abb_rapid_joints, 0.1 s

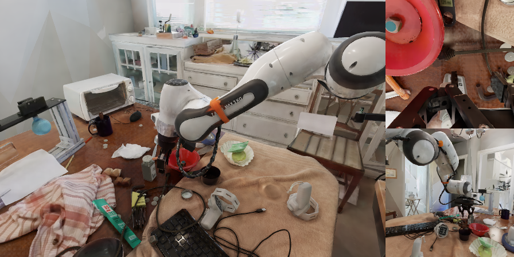R joints -14 70 30 -62 -33 135 -5, 805 76 93, 18 8 -98, -37 93 1, 48. Camera 386 533 625, 45 -73 -51, -85 -52 -1
MoveAbsJ [-14.1,69.6,29.7,-62.3,-33.3,135.4,-4.6], vmax, fine, tool0;
g_MoveTo 48.5;

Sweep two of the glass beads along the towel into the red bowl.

MoveAbsJ [-6.3,74.8,28.8,-55.5,-33.9,134.3,-4.8], vmax, fine, tool0;
g_MoveTo 48.6;
